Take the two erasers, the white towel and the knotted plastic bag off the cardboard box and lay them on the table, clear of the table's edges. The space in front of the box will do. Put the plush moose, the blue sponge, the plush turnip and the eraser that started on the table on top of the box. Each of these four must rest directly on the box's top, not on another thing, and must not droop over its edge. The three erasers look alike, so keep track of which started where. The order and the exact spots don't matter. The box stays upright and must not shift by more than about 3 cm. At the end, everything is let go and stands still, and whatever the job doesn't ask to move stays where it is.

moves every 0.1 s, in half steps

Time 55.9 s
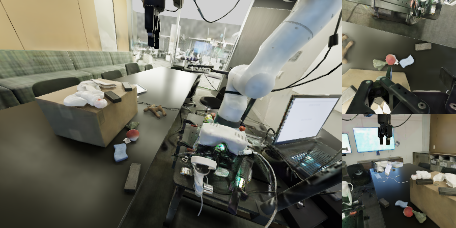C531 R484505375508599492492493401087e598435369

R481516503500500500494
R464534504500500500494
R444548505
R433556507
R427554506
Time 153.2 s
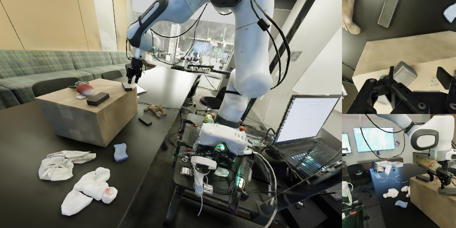C531 R441566442479597488474482405079e544450390

R543526545486488509500
R534524534486488509500
R538530539485488507500
R539536543484486506500
R531532537487488506500
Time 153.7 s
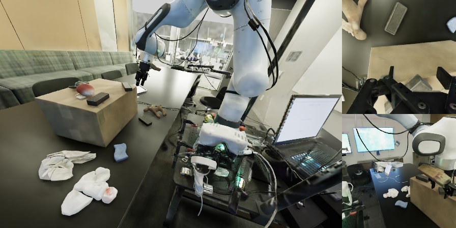C531 R451572450479596481481477405079e544451395

R531536544485488507500
R532536548485486507500
R523530540485488507500
R524532548485488507500
R525536552484486508500
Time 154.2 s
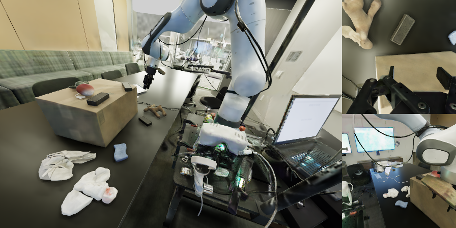C531 R462579458481595474488471405079e544454401

R517532546485488507500
R519536551485488507500
R522540555485488507500
R514534545485490507500
R518540550486490509500
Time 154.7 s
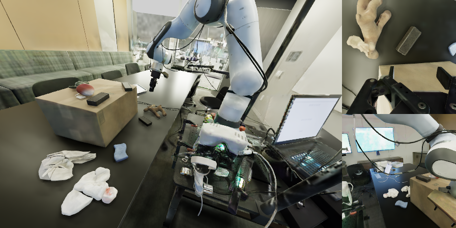C531 R471587466484593466495465406079e543459409

R522542555486490509500
R514536548489492509500
R517542551489494509500
R521546553491496508500
R513540547492498509500
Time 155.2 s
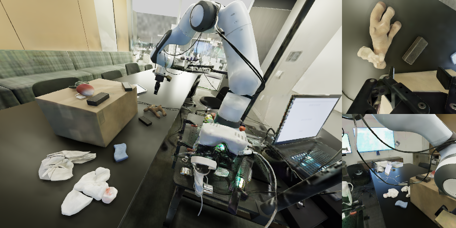C531 R480595474486592462500462408079e542465416

R517546548494500508500
R521550550495500509500
R513544544495500509500
R514554545495502509500
R513562547495502509500
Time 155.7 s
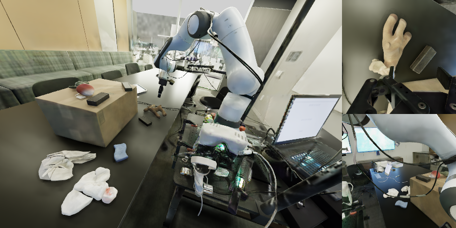C531 R487603480487591461500461408079e542470421

R505556540496502508500
R498570533498502510500
R489580525498502510500
R484572521499502511500
R473578512501502510500
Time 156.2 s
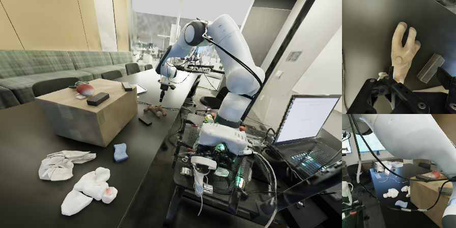C531 R491616482487590459501459409079e540479427

R467576507501502510500
R463570502501502510500
R467550507501504510500
R470542507502504509500
R471536509502504509500
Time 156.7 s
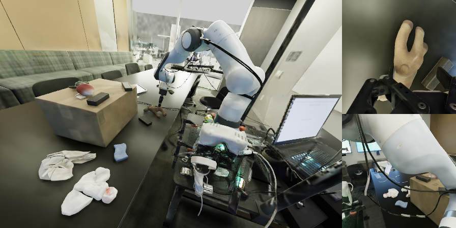C531 R490627479487590459501458409079e538485429

R471532509502504509500
R472530507501504510500
R474528509501504510500
R474526509502504509500
R475526510502504509500
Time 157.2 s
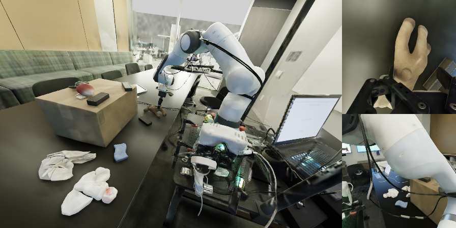C531 R488631478487590459501458409079e537488429

R474524509502504509500
R475524510502504509500
R476518512502504509500
R477514514502502509500
R479508515502502509500
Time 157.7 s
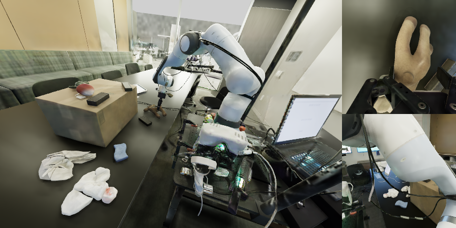C531 R488634477487590459501458409079e536489430

R479506515502504509500
R479506515502504509500
R479506515502504509500
R485506513501502507500
R491506510
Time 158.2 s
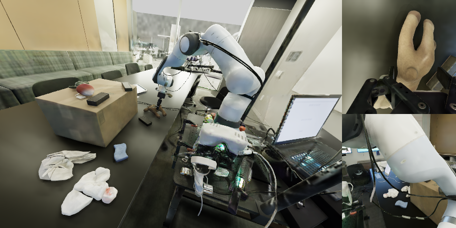C531 R486634478484590460501459409079e536490430

R495504507
R498502504
hold
hold
R500496497
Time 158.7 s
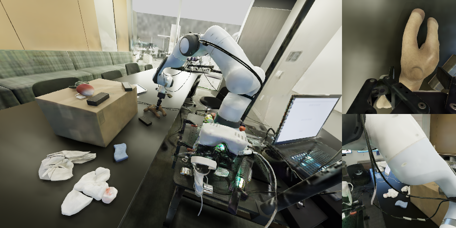C531 R485635479483590460501459409079e536492431

R500496497
R502498496
R503498497
R503498497
R503498497
R503498497
R503498497
R503498497
R503498497
R503498497
R503498497
R503498497
R503498497500500500460
R503498497500500500460
R502496499500500500460
R502496499500500500460
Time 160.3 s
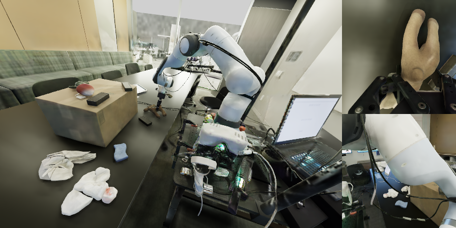C531 R485635479483590460501459409057e536492431

R500496500500500500460
R499496498500500500460
R499498498500500500460
R499498498500500500460
R500498500500500500460
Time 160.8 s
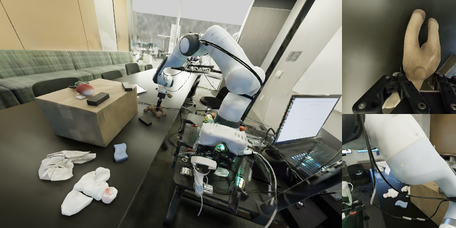C531 R485635479483590460501459409043e537491431

R500498500500500500460
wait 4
R498454510
R495406519
R492364525
R493336526
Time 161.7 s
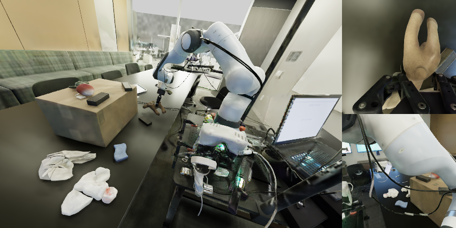C531 R482624482481590460503460409042e538485429

R491330523
R487336519499502493490
R477346514498512491490
R469354513499520490490
R459360510499528490490
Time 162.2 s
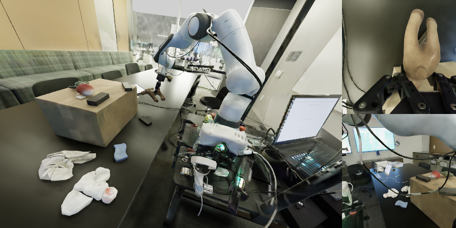C531 R476592486477589460499459409041e543471423

R451364510499534490490
R440368506499536490490
R433370504499538490490
R428382498498536491490
R424392493498536491490
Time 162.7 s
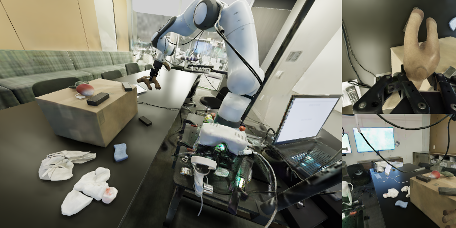C531 R466569486471589465482459411041e546462417

R423410486499534493490
R423422483499532493490
R425436479498530494490
R425444479499530496490
R424454477501530494490
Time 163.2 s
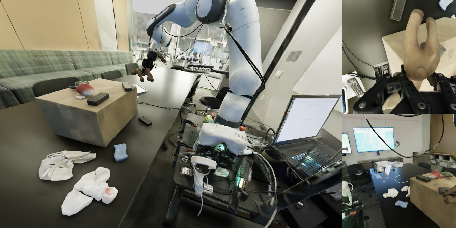C531 R451552480467589469465458416041e545458410

R422460479502530496490
R421468474502528496490
R423474473503528497490
R424480472503526497490
R424484472503524497490
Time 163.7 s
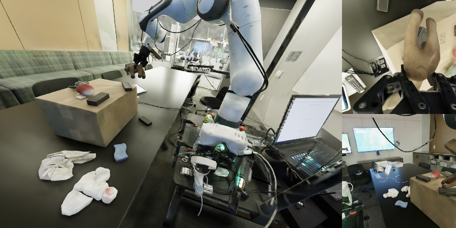C531 R438546472464589474454458421041e543456406

R426490470502518499490
R426494470502514499490
R424498472502512499490
R420502473503510497490
R414508475503508497490
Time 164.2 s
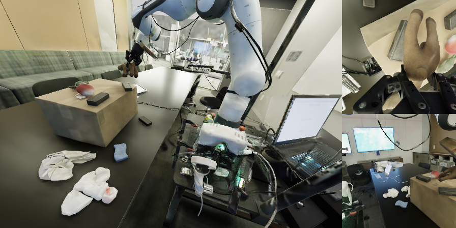C531 R427544462462589475451458424041e540457402

R411516475503508497490
R408522477503506497490
R408528480505506496490
R409532482505506496490
R408534483505506496490
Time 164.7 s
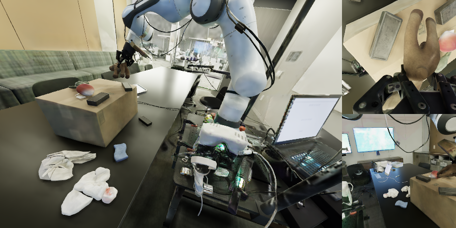C531 R415546454462589474451457424041e534461401

R409538485505506496490
R408540486506506498490
R409544487506506498490
R409548487506506498490
R410552492506506498490
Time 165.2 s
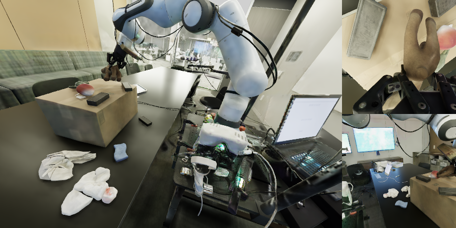C531 R403551448462589474451457424041e527469401

R411556493506506498490
R430546501506506498490
R434548502506506498490
R440546503506506498490
R443544503506506498490
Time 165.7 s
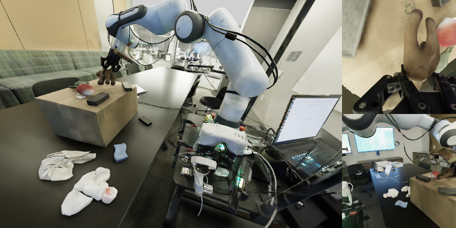C531 R394557446463589474450457424041e522478402

R453536503506506498490
R461536504505506496490
R467534504503504497490
R470534504503504497490
R473534502503504497490
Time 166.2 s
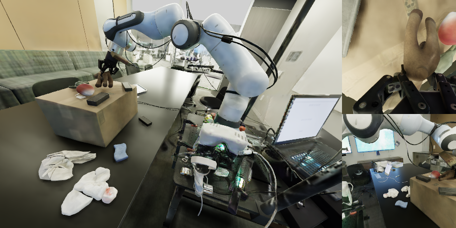C531 R390562445462589475450458424041e519485403

R474532500503504497490
R476530502503504497490
R476530502503504497490
R477526504503506497490
R478522502503506497490
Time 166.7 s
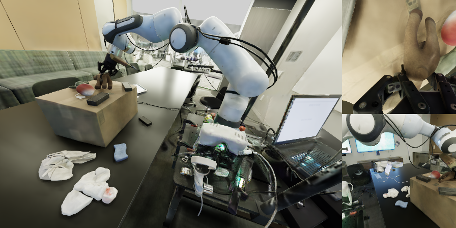C531 R388565445462589475450458424041e517488403

R481518503503504497490
R484514503503504497490
R484514503503504497490
R486510502
R488504502
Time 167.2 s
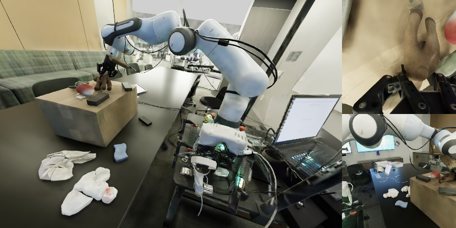C531 R387568445463590476448459425041e516491404

R491498502
R497498500
hold
R503498497
R504498499
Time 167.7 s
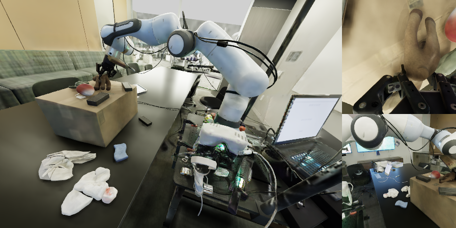C531 R386568445463590477448459425041e516493404

R504498499
R504498499
R504498499
R504498499
R504498499
R503498500
R503498500
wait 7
R502500499500500500522
R502500499500500500522
R502500499500500500522
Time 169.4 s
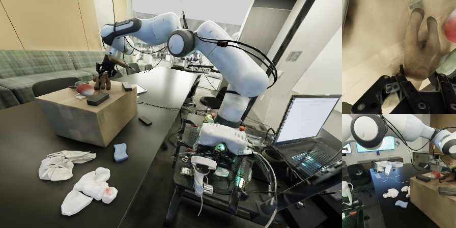C531 R386567445463590477448459425051e516493404

R502500499500500500516
R502500499500500500507
hold
hold
hold
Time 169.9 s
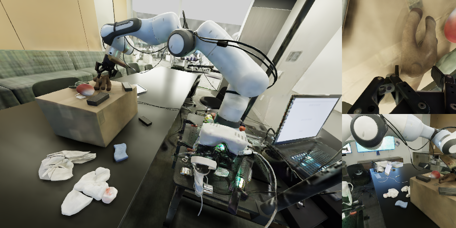C531 R386567445463590477448459425063e516492404

hold
hold
hold
hold
R505454506
R512406514
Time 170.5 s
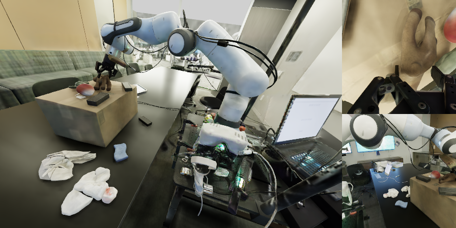C531 R387565446463590477448460425063e517491403

R526366515500500500525
R538342515499500498525
R560366515504508492521
R575400515506514485513
R588452512508520478500
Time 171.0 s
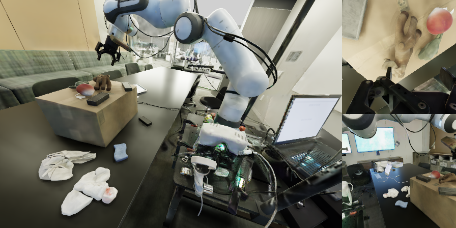C531 R394540450464591481445463425087e522478402

R592486507508522475500
R591514503510524474500
R588528502510524474500
R582536505509524477500
R573542507511524478500
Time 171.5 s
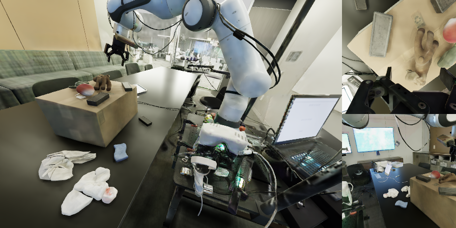C531 R410541452477597490430477432087e528466396

R566548507511524478500
R559554508511524478500
R550560507509524480500
R542564507509524480500
R532568507509522480500
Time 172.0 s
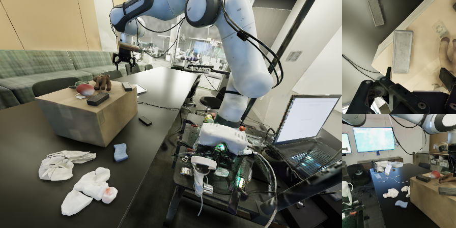C531 R423552454492600496418491443087e529464393

R524572506510522481500
R509578505508516485500
R501584504508512491500
R489584506506506495500
R485576507507504499500
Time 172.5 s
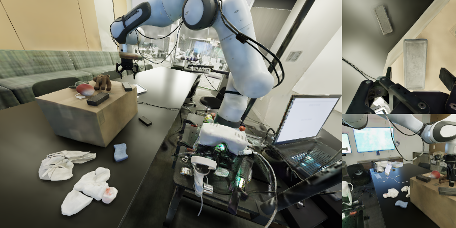C531 R429565454500600497413499450087e526466392

R480566507507502499500
R478544505506500501500
R476536502
R474532503
R474532503
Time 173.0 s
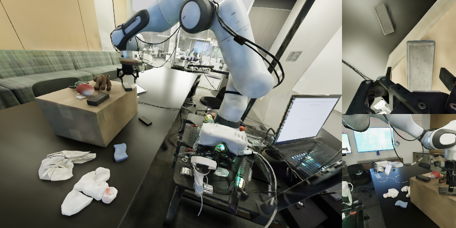C531 R429572454501600498413501450087e525468392

R473534502
R474534500
R473534499
R473532499
R473528499
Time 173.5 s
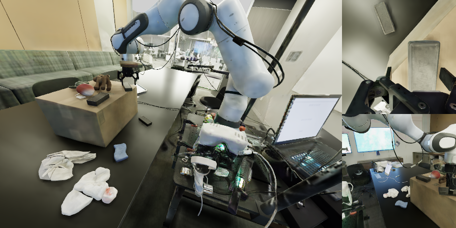C531 R429576454502600499413501450087e524470392

R472522497
R472518497
R472514497
R472514497
R475512498
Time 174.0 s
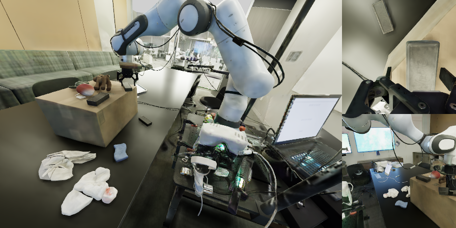C531 R428577454501600500413501450087e523470392

R480508501
R485504504
R492500506
R497498505
R500498503
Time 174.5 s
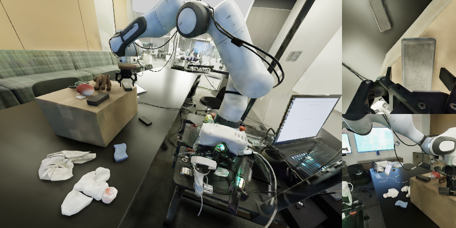C531 R426578454500600501413500450087e522472393

hold
hold
R502500496
R502500496
R503498497
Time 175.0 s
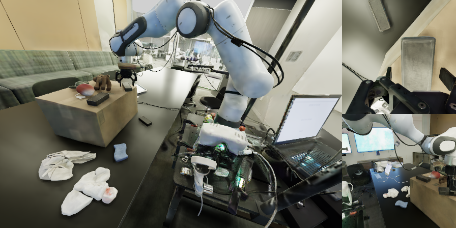C531 R426578454500600500413500450087e522472393

R504498499
R504498499
R504498499
R504498499
R504498499
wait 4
R500498500500500500460
R500498500500500500460
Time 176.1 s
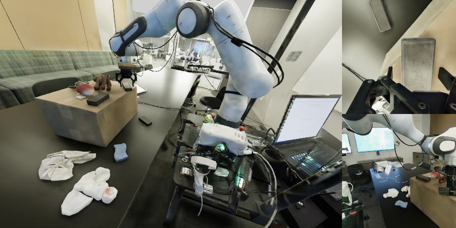C531 R426578454500600500413500450084e522472393

R501498502500500500460
R501498502500500500460
R501498502500500500460
R502500499500500500460
R502500499500500500460
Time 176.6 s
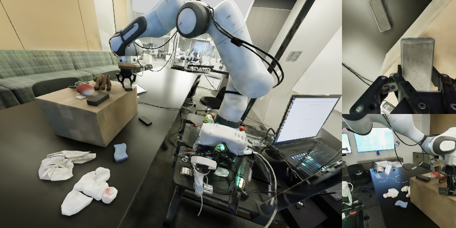C531 R426578454500600500413500450053e522472393

R502500499500500500460
R502500499500500500460
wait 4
R518472485500492500490
R538446471500484500490
R557434456500484500490
R570430444500488500490
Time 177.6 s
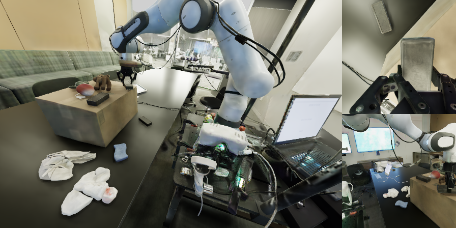C531 R428574452500600500415500448053e524468392

R578440435502492499490
R580452434503494500490
R577468433
R573478434
R567488434504502502490
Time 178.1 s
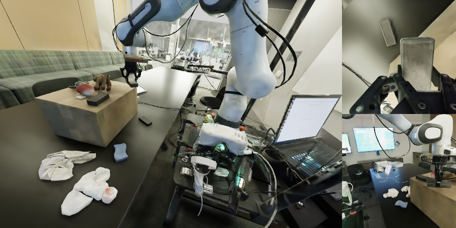C531 R440564440501600498416500445053e537454385

R564494433505504503490
R558502436505504503490
R557510437505504503490
R554522440504504505490
R549530443505504506490
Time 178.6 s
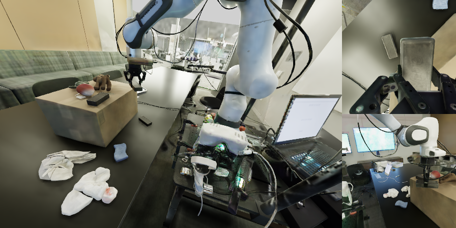C531 R451566427502600498415500448053e546447381

R545540447507502505490
R540546451507502505490
R531554453507502505490
R527558457505504506490
R519562461504504505490
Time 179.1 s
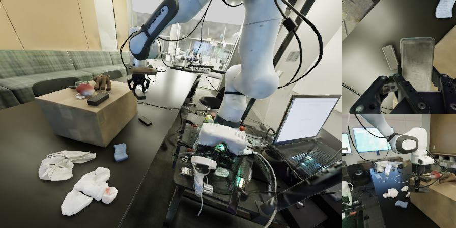C531 R458576418502600499414501449053e548445379

R515564462504504505490
R506568464504504505490
R499574464504504505490
R493578464502504506490
R489582465502504506490
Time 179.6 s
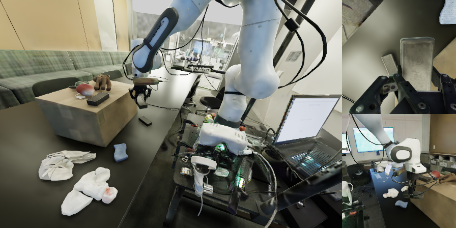C531 R462588412502600499413502451053e545447378

R486584465502506506490
R483584464502506506490
R481584464502506506490
R479584465502506506490
R478582467501504504490
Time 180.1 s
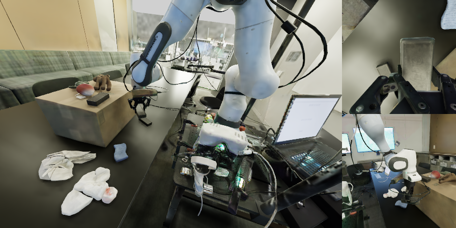C531 R462601405502600500412501453053e537452376

R475582466501504504490
R472582466501504504490
R466582466502504506490
R463584465502504506490
R462586467502502506490
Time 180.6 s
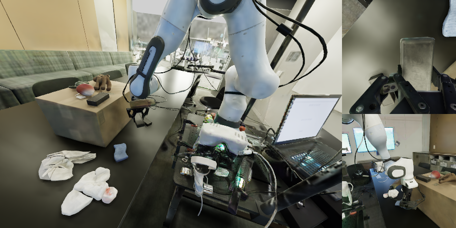C531 R462613399502600500412502453053e530458374

R462588467
R460588468
R462588469501502504490
R462590469501504504490
R466568478502504506490
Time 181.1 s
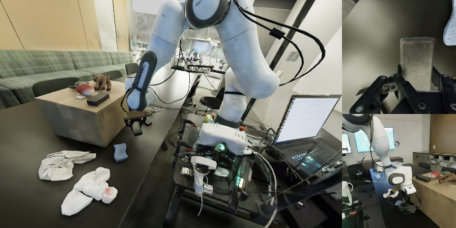C531 R459628392502600500412502453053e521469373

R467564483502504506490
R469560484502502506490
R470556483501502507490
R473544486501502507490
R477542491499502506490
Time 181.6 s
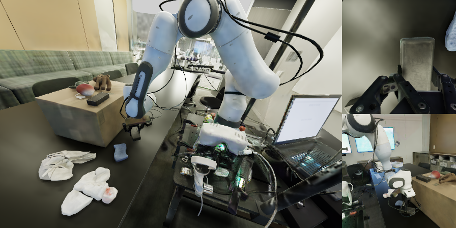C531 R457636390502600500412502453053e517475372

R478538492499504506490
R479536494499504506490
R479536494499504506490
R479536494499502506490
R481534495499502506490
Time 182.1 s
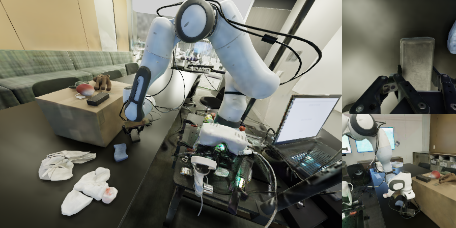C531 R456640389503600500412503453053e515479371

R481534495499502506490
R481528495499504506490
R482524497499504506490
R482518497499504506490
R483514496501504507490
